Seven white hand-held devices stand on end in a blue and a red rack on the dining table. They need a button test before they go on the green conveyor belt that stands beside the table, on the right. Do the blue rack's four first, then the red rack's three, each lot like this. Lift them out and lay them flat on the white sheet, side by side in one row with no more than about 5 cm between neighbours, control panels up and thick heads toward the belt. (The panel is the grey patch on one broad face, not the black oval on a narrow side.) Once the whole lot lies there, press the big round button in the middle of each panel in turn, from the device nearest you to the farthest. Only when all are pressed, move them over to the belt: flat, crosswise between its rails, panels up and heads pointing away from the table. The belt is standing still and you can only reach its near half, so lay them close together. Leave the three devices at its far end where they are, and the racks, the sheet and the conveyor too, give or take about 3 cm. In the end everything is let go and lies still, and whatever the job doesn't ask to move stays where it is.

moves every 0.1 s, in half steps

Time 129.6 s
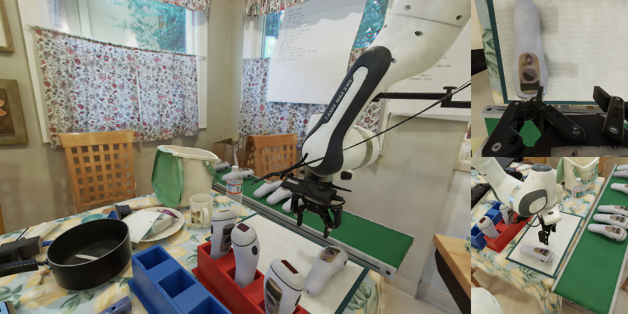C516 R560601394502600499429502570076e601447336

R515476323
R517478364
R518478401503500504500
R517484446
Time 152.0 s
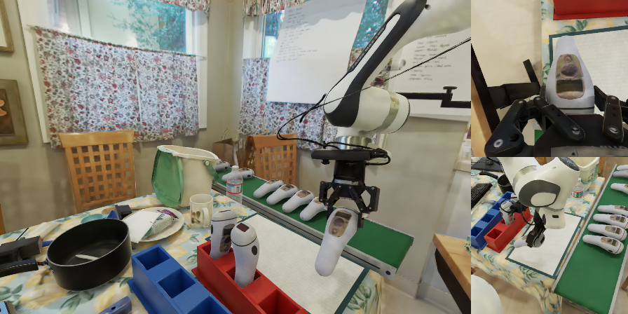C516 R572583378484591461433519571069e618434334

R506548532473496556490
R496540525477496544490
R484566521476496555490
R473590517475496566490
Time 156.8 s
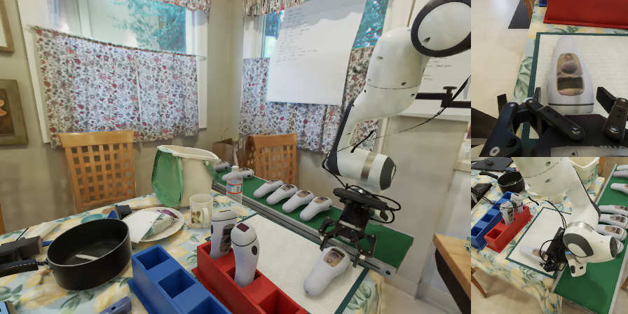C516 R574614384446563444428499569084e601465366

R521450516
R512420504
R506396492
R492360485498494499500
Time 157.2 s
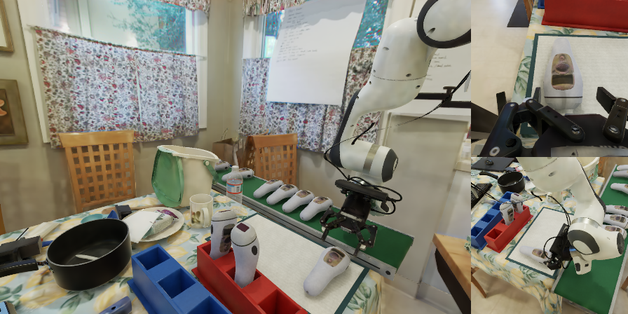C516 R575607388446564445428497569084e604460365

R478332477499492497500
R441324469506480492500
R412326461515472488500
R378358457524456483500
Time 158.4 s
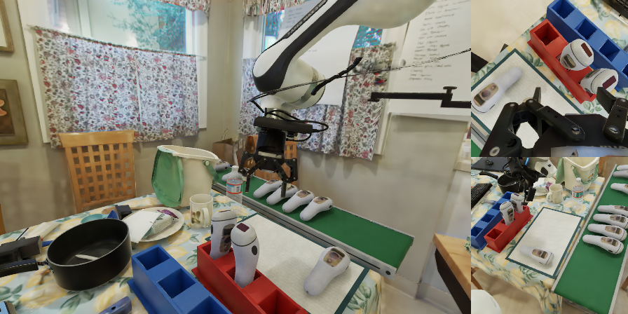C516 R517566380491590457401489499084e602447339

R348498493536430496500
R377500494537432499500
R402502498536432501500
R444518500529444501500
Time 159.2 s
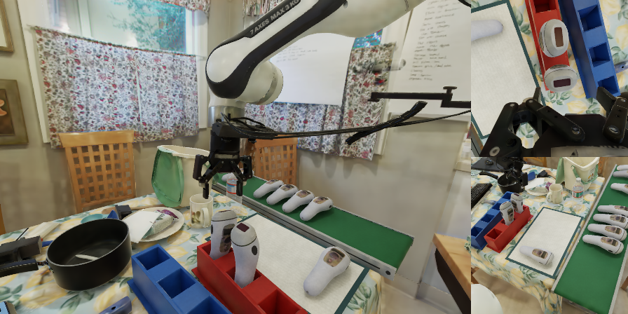C516 R494568378500598479411490455084e590459334

R506520501505490496500
R505512498505490496500
R504506497505492496500
R504506497505492496500
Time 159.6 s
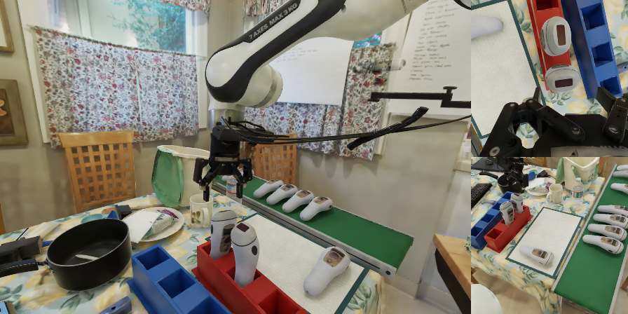C516 R495570379501598479412491454084e590460334

R504506497505492496500
R505506496504494497500
R504504497502496496500
R504502500
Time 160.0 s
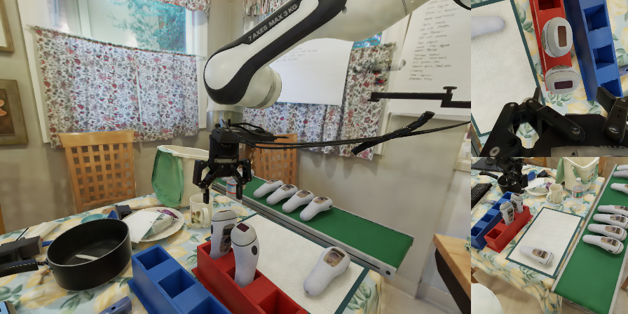C516 R495570378502598481413492451084e589460334

R504500505
R505498503
R504498502
R504498497
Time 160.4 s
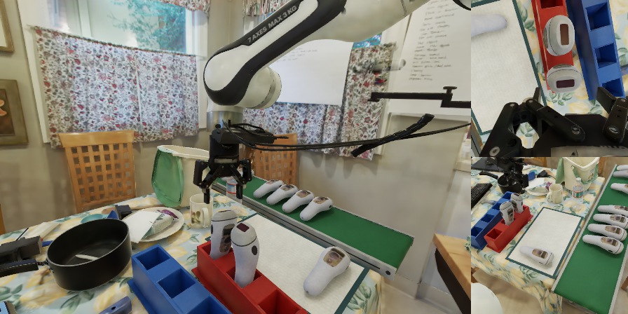C516 R495570379503598481413493451084e589460334

R502498496
hold
hold
hold
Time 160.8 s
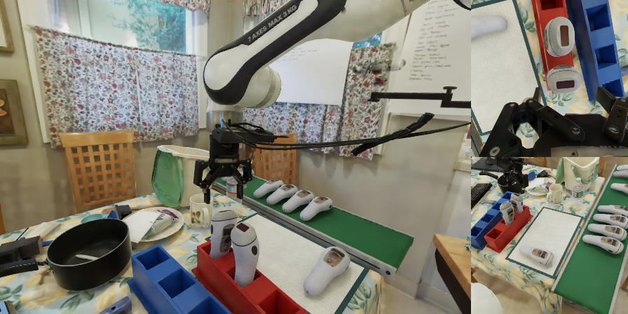C516 R495570378503598481413493451084e589460334

hold
R501514498499498502500
R503528495
R503554490499496502500
R503576486
R498584483
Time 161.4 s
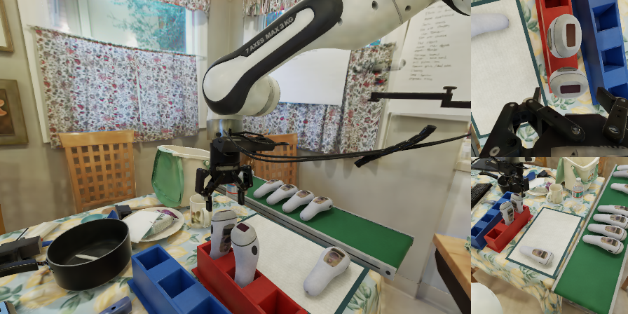C516 R497577378505598482414495449084e587463333

R495586479499500506500
R494568481498502508500
R495550484498502508500
R494526486496502507500
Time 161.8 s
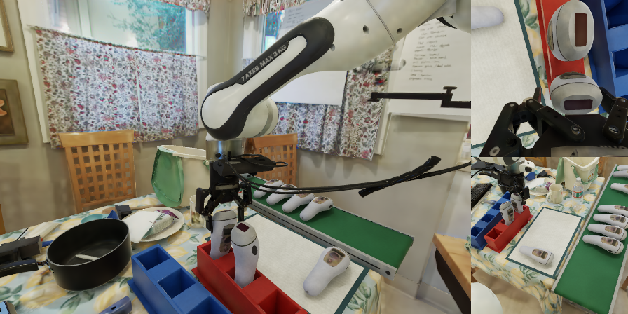C516 R497587376506598483415496448084e585467333

R495512488496502507500
R492502489496502507500
R491502491495502509500
R491502491495504509460
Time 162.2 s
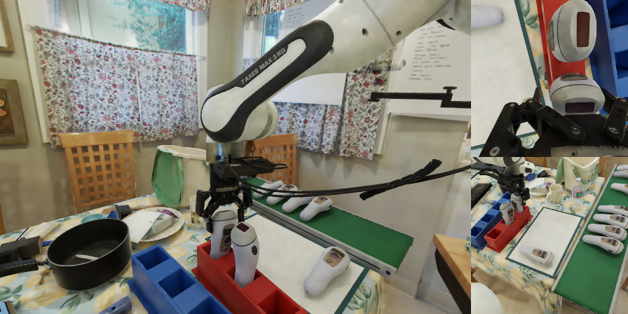C516 R497588376506598482415496448082e585468333

R491502491496504507460
R497502492497502505460
R501500494498502504460
R503500495498502504460
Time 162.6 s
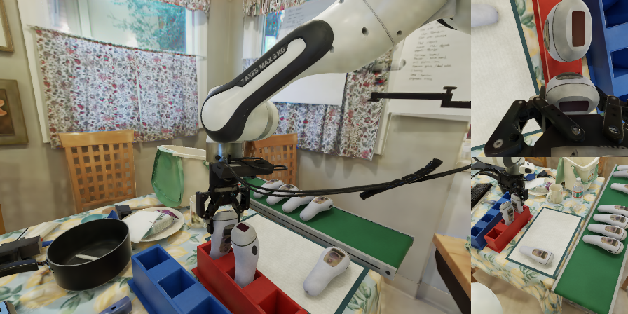C516 R496588376504598482414494449069e585467333

R503500495498502504460
R503500495497500501460
R502500496
R500500496
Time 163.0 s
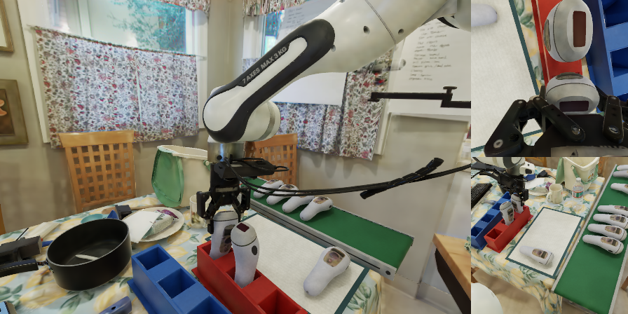C516 R496588376502598482414492449069e585467333

R500500496
R501500494
R500488496
R500478496
R500446496
R500412496
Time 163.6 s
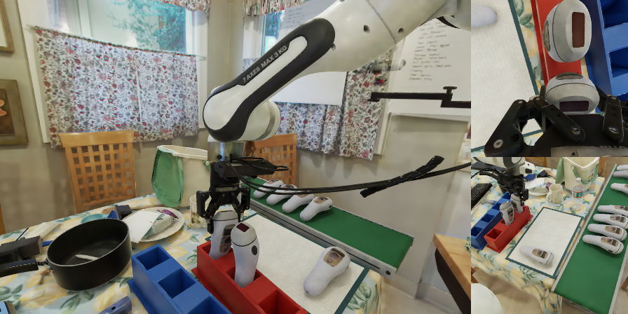C516 R496587375502598481414492449069e586466333

R502370496
R504336500
R521322507499510502490
R537324510498520504490
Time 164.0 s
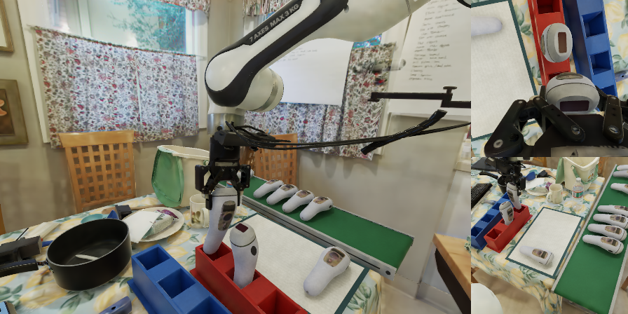C516 R495568375499597478414488450069e591457333

R581360522493538505490
R619396531486554506490
R652446537473570508490
R669480539467580512490
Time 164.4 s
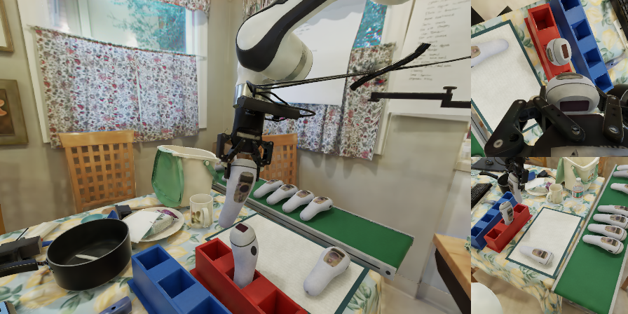C516 R508555379489595471406480472069e604444334

R678504539458584512490
R678514539454584510490
R666518537451582508490
R650518537448578509490
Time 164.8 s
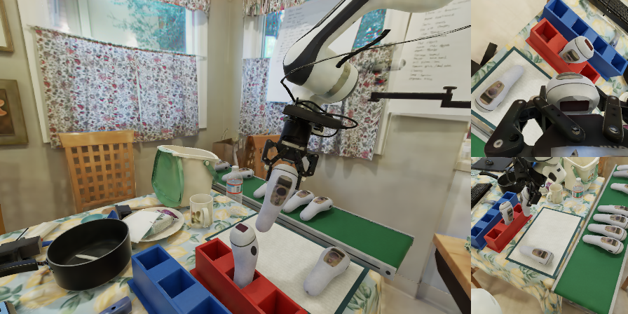C516 R533561385470585457405476518069e616436339

R615532531443574506490
R586546525438570506490
R546572520440560503490e464546569
R518598521444552500490e434574579
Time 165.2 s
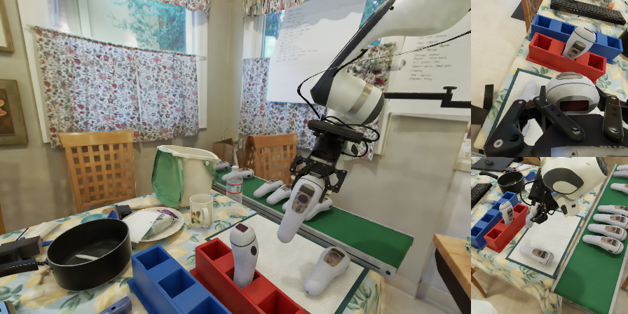C516 R548569386451569447419485556069e618437346

R499610520456538497490
R490614520468526497490
R483588525481512497490
R479560527489506499490
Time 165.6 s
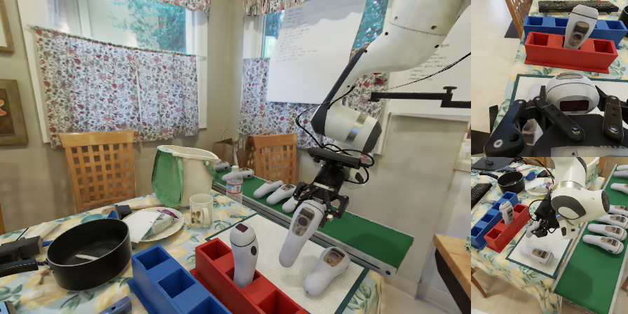C516 R550585385445562444427496568069e609447355

R479526532
R481504533
R486492531
R489488530
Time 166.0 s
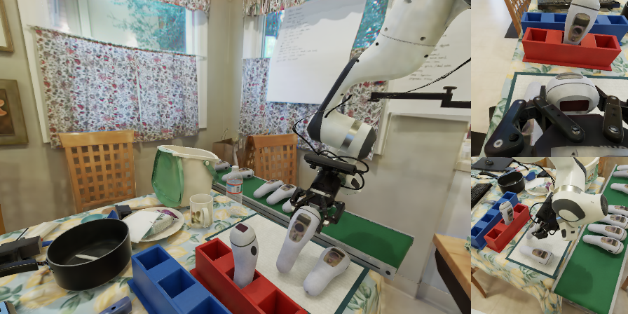C516 R548589385445561444427497568069e606450356

R490488528
R492490528
R494492524
R498498517
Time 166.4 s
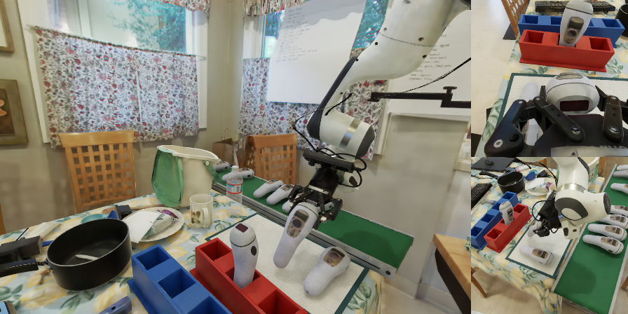C516 R547587388443560444427495569069e607451357

R500502509
hold
hold
hold
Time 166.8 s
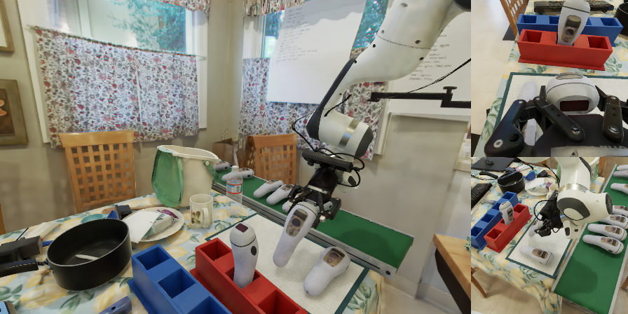C516 R547588389443560443428497569069e606452358

hold
R502498496
R502498496
R502498496
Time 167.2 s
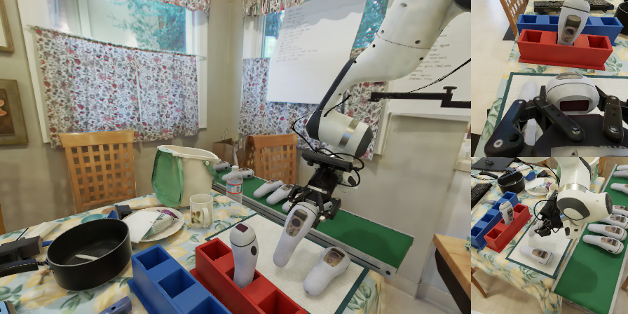C516 R547588389443560443428497569069e606452358

R502498496
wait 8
R504508497502496501490
R504518497502494501490
R505526498504492502490
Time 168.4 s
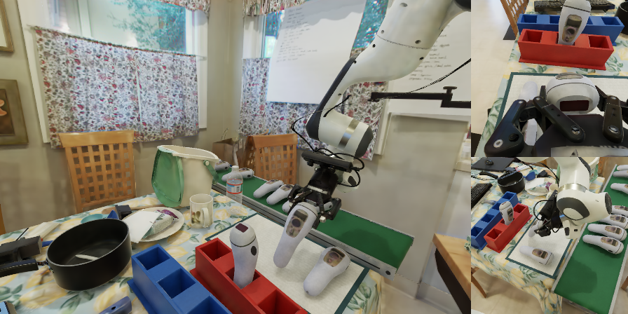C516 R547588389444560443428497569069e605452357

R506534497503490504490
R515546510503490504490
R521552525503492504490
R524558537503492504490
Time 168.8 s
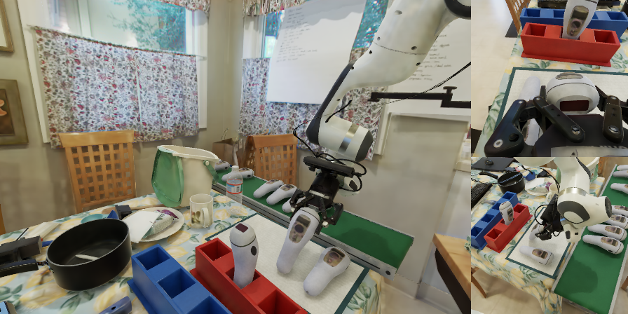C516 R550592389445561443426497567069e604454359

R525562547502494505490
R528572551503494504490
R528586551504496500490
R525596547504494500490
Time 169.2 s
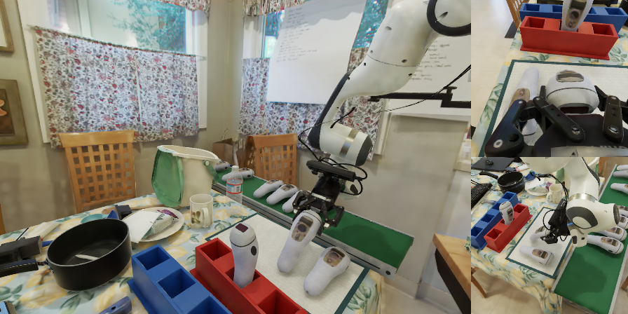C516 R553596394444559442427496568069e603460364

R520602540504494500490
R512606529504494500490
R507610522503494499490
R499596511502494501490
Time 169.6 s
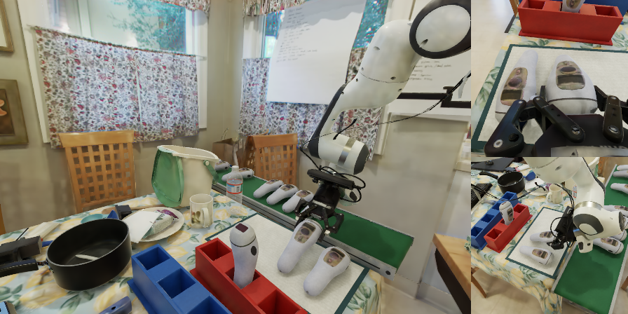C516 R557606399445560442426497567069e601467368

R495582506
R491562504503496504490
R491546504502498505490
R491534504502498505490
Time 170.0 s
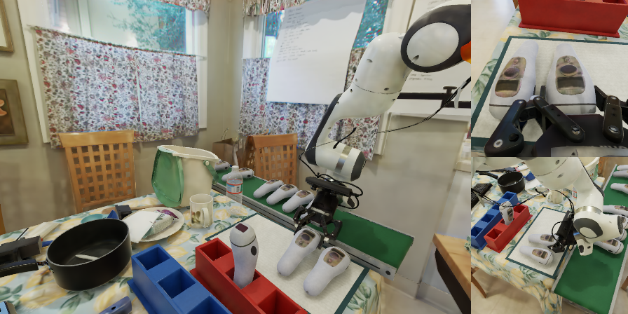C516 R557611399447561441425498566069e600472370

R491530504502500505490
R491528504502500505515
R491526504502500505515
R493526505502500505515
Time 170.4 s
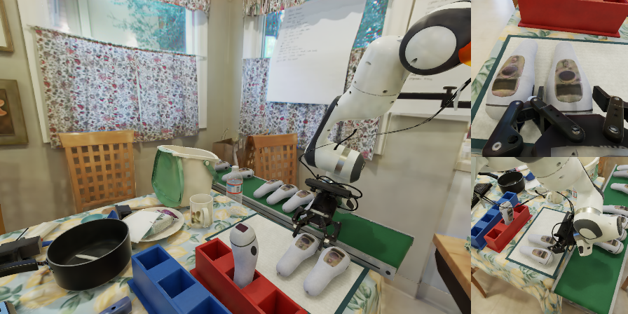C516 R556613398446560441425497566079e600473371

R495520504503500504509
R499512506
R499502506
R500496504
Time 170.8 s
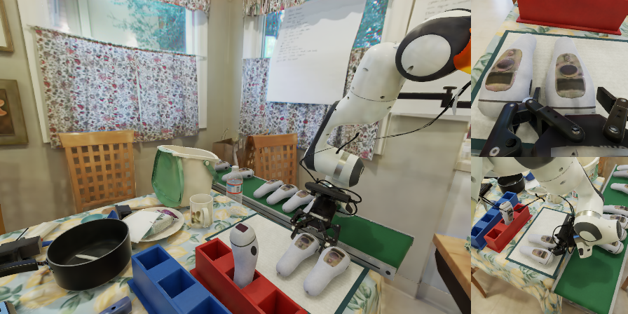C516 R556616399445560441425495566084e600476372

R499494502
R500494500
R501494498
R502494496
R502494496
R514480507
R528466519
R529456517
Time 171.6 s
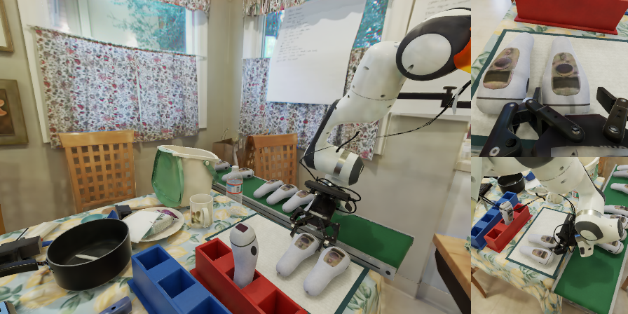C516 R556614401444560443425494566084e600475372

R528450510
R522428496
R516410486495496497500
R509410478498492499500
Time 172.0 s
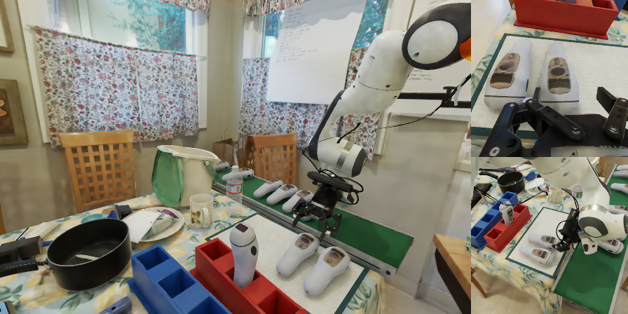C516 R557607404443561444426492566084e602469371

R503416472500488500500e522432471
R494434459507478504500e513442466
R487450451514468507500
R477460441527454518500
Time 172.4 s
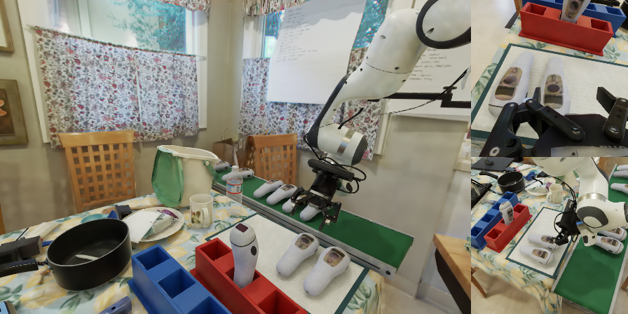C516 R554597402445561442421484559084e605462367

R469464434536442526500
R464464434541434533500
R464460434546430537500
R466458439547430540500
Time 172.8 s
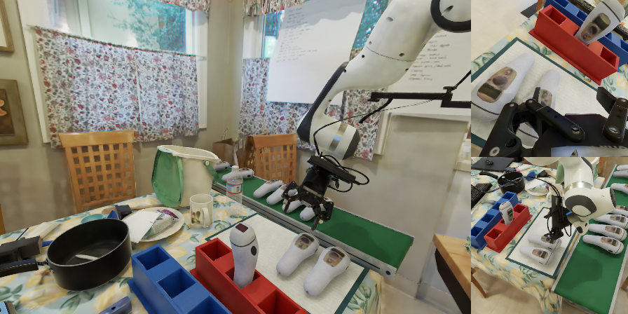C516 R546592394452564440413460527084e604457362

R468458440548428543500
R470458441548428547500
R470460441548428550500
R471460442550428551500
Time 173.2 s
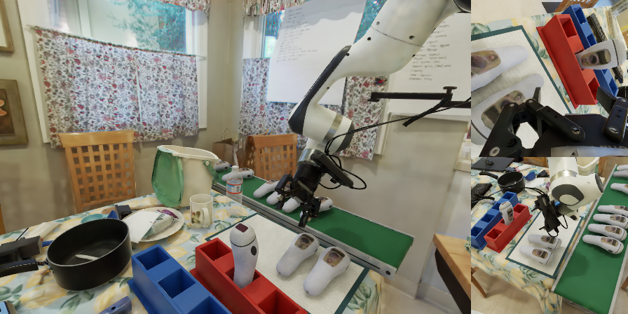C516 R538586386456567440424436485084e605452356

R471462442551430554500
R470460441553430555500
R470460441555430555500
R467460442555430558500
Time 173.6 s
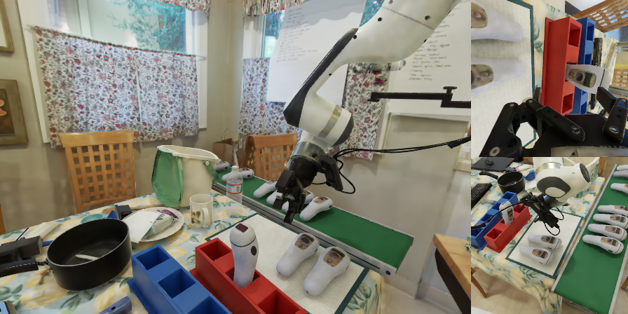C516 R530580379456569443457428446084e607447351

R465458441557432559500
R463458445558434562500
R462458444562436564500
R464462448564438563500
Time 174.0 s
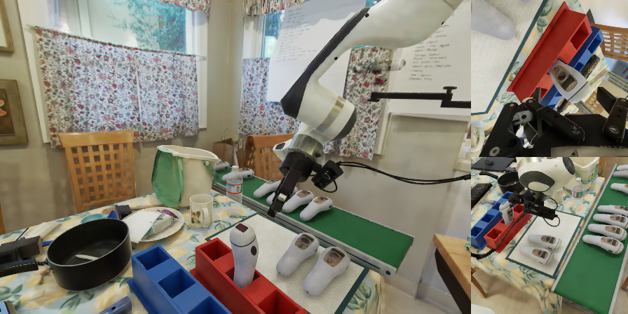C516 R523574372452571449502443418084e610442346

R470464450566438564500
R478470459563444557500
R485476468558450553500
R492492476547462540500
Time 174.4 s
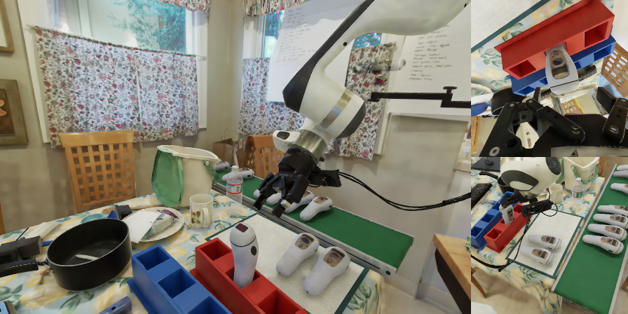C516 R517570367444570457538475411084e613438342

R496508482538470531500
R497522485524480519500
R496530487515488510500
R496526491509494505500
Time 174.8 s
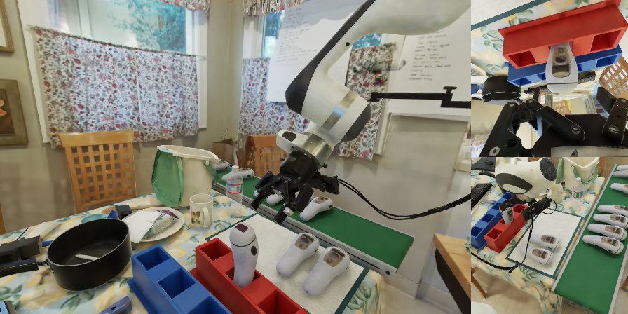C516 R516571365440569460548490413084e613438341

R497522494505496503500
R496518495
R497514496
R497512496
